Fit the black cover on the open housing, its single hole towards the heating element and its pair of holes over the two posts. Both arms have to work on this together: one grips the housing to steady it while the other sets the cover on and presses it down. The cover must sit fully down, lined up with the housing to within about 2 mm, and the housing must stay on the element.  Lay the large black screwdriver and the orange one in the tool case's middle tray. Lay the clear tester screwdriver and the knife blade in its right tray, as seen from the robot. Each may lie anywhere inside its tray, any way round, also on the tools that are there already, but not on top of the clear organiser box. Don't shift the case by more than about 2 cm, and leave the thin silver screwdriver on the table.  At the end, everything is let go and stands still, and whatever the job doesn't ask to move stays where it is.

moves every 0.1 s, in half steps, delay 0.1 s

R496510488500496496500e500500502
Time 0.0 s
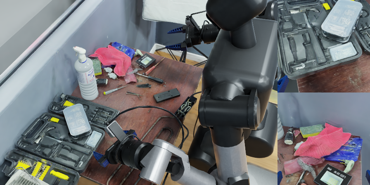C551 R533734523405529513514500599102e643718463 L467736381437557553565501576102e568727337

R487534454500486488500e502498508
R479564407499472474500e506498514
R484588371499462464500e507496520
R497596356503456460500e507494522
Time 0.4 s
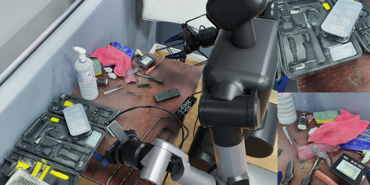C551 R531744511409541501501500600102e643717465 L467736381437557553565501576102e568727337

R519598355505456458500e509494522
R536588369507460458500e509492520
R544574391507466464500e509492520
R541554419507474472500e507494516
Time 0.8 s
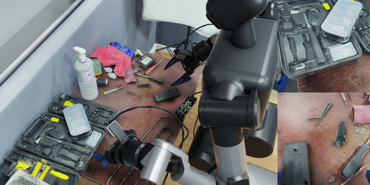C551 R535762487426565482476499597102e645716468 L467736381437557553565501576102e568727337

R530532451505486482500e506496508
R513510478502494494500e504498504
R504502494
hold
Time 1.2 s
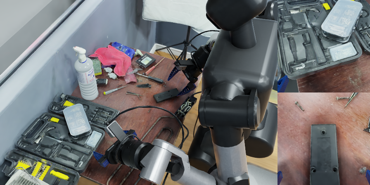C551 R540769476437574476464500593102e646715471 L467736381437557553565501576102e568727337

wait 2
L502502510500504500500e498500500
L511510540500518500500e490500498
L523518583500536500500e478500495
L540526617502550500500e468500493
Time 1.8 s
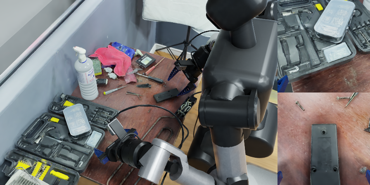C551 R541769476437574476464500593102e646715471 L468737384440557556569502572102e567727337

L564534640502564502500e462500493
L589542649502572502500e456498493
L613546646504578500500e452498492
L634552630504580500500e448496492
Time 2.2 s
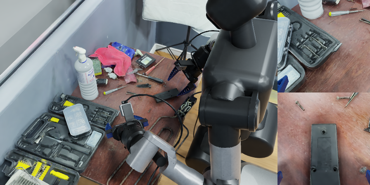C551 R541769476437574476464500593102e646715471 L481744411468556576593503537102e560727336

L649556607504578500500e450492490
L658558579504574498500e452490490
L655558549502568496500e454490493
L643556523502560494500e458490495
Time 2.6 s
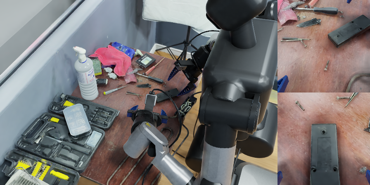C551 R541769476437574476464500593102e646715471 L514757435520553582597503475102e550726334

L624550504502552494500e464490495
L600544491500542494500e470490495
L574532488500530496500e478492495
L542520489500516498500e488494496
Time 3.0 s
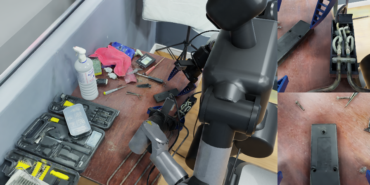C551 R541769476437574476464500593102e646715471 L536765436547551572584501446102e543724333

L516508495e496498498
hold
hold
hold
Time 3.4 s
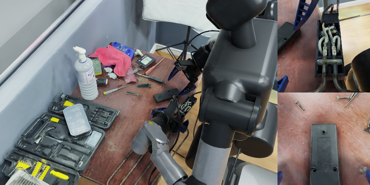C551 R541769476437574476464500593102e646715471 L542768434552550569580500440102e542723332

hold
R490506498500500500489 L502508502500500500489
R482512493500500500489 L504514504500500500489
R476514491498500500484 L508518508500500500484
R476512491498500500489e485508522 L508516508500500500489
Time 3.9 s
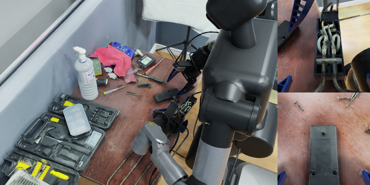C551 R539771475438575476464499593090e644717471 L542770435552550569580500440090e542724333

R484508493498500500494e493502524 L504510506500500500494e492498500
R488508494500500500489 L504510504500500500490e490496500
R484510493500500500489 L504512502500500500491
R484510491498500500494 L504510504500500498495
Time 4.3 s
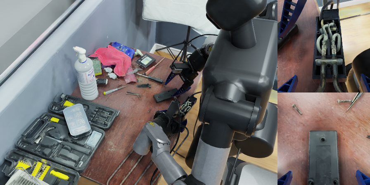C551 R536773475438575476464499593078e643718473 L543772436552550569580500440078e542724333

R486510496498500500492e492504514 L504508506500500498495
R488512498498502500492e493502516 L506506508500500500495
R492512498500500500495 L506506508
R494512496 L506504508
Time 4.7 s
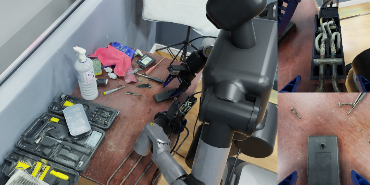C551 R533775473437574476464500593065e640719475 L544774437552550569580500440069e542724334

R494510498 L504504506
R496510498 L504506506
R496510498 L502506506
R498510498e500498512 L504504506
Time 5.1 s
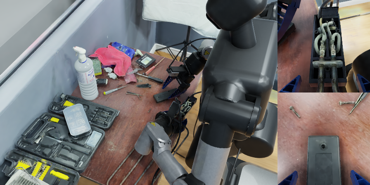C551 R532777473438574476463499593065e640719475 L545775438552550569580500440069e542725335

R496510500e500498514 L502504506
R498510500 L502504504
R498510500 L502504504502500500495
R498510500 L504504506502500500495
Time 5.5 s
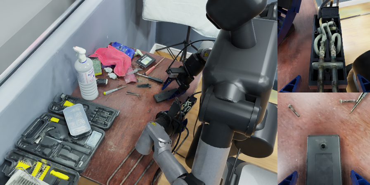C551 R532778473437574476464500593065e640719477 L545775438552550569580500440069e542725336

R498510500 L506504506
R498510498 L506504506
R498510498 L504506506
R498508498 L504504504
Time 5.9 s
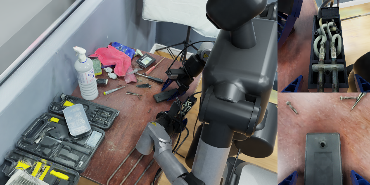C551 R532780473438574476463499593065e639719477 L546776439552550569580500440064e543726336

R498504498500500500466 L502502504500500500467
R498502498500500500466 L500500502500500500467
R498500500498502500479 L500500502500500500480
R498500500498502500486 L500500502500500500486
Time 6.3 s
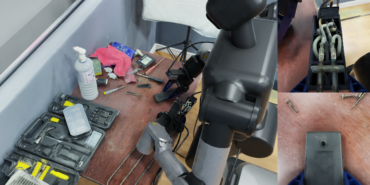C551 R532781473438574476463499593045e639719476 L547777440552550569580500440045e543726337

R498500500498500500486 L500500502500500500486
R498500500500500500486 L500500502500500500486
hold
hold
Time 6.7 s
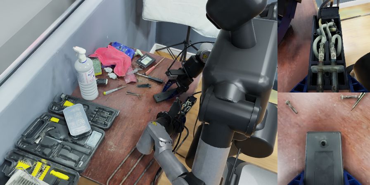C551 R531781473438574476464500593045e639719477 L546777440552550569580500440045e543726337

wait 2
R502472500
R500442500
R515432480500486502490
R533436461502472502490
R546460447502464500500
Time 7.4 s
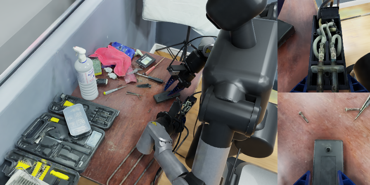C551 R534771470439574472458500591032e641718479 L546777440552550569580500440045e543726337

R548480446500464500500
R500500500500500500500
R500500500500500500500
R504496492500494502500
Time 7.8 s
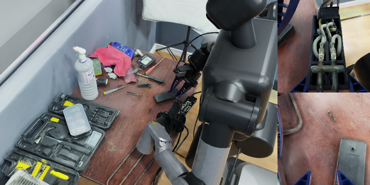C551 R539768464444575465447500584031e643715483 L546777440552550569580500440045e543726337

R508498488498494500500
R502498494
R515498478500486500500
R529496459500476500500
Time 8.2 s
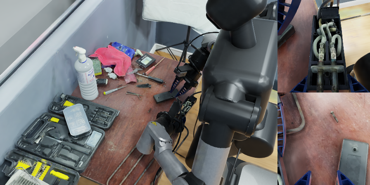C551 R540768463445575463443499582031e644714484 L546777440552550569580500440045e543726337

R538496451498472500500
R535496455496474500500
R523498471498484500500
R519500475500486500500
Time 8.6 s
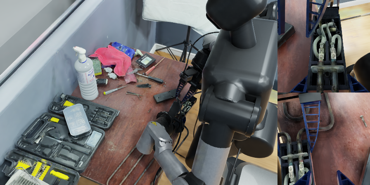C551 R546767455452574454430500572031e645712487 L546777440552550569580500440045e543726337

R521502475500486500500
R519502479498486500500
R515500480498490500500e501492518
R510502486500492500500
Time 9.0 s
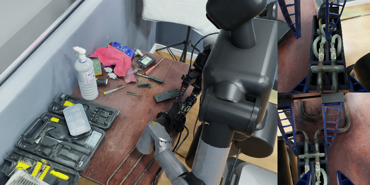C551 R549767451456574450425500566031e646711488 L546777440552550569580500440045e543726337

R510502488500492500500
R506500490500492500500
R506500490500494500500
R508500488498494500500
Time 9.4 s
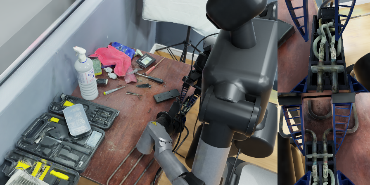C551 R551768449458574448422500562031e645710491 L546777440552550569580500440045e543726337

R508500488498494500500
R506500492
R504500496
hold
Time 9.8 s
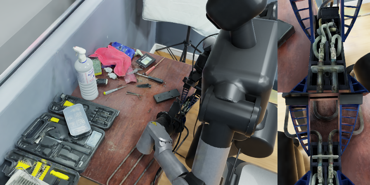C551 R552768448460574446420500560031e645710491 L546777440552550569580500440045e543726337

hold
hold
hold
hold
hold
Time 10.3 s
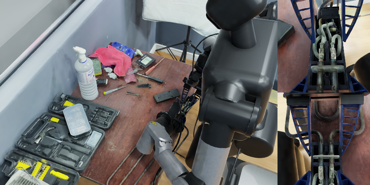C551 R552768447460574446420500560031e646710491 L546777440552550569580500440045e543726337

R494492512500508500540
R485486526500516500540
R477478545502526502537
R470472557502534502518
